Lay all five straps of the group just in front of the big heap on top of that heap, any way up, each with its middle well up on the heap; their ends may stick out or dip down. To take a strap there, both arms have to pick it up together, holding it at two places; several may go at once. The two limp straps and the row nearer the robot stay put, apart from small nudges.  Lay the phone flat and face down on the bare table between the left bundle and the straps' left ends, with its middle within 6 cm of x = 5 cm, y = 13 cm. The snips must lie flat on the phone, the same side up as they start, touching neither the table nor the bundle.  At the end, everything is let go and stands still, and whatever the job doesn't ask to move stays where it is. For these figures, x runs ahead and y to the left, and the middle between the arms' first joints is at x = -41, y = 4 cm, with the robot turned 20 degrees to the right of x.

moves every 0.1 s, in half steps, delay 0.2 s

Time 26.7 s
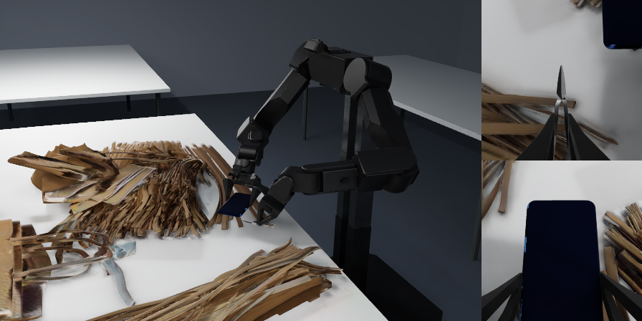C520 R499687656479581445406499535082e507650760 L514681612453587518538501593013e613629605

R538532444 L506512485502516494490
R533542450 L504512484501518496490
R525552460 L504514489501522496490
R520544482505500498490e513494471 L500514487500508496490e483502500
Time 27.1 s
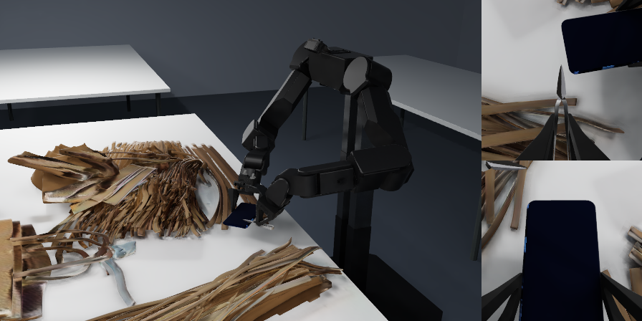C520 R504691644479580444406500535082e512650748 L514681611457586527553500585013e609627604

R519538488506500496490 L501512492501506496490
R516536491 L500514504503518499490
R510520489e503494486 L496512500503510499490e478504501
R513520494 L494510500505508498490
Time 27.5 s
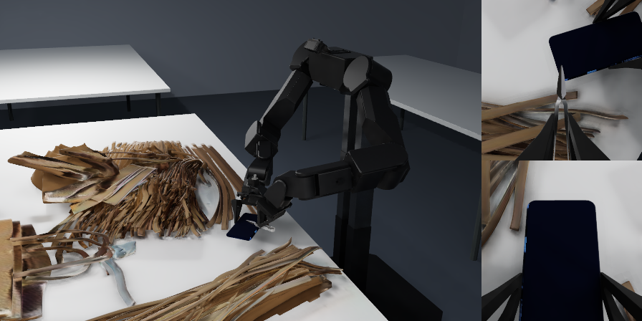C520 R506699640479581446406499535082e514649743 L516681609461587530563501577013e606625603

R511510493e495490490 L500514506503510497490e482504502
R508512495 L495514502501508496490
R507510492 L498512506503510497490
R507514494 L497512503503512499490
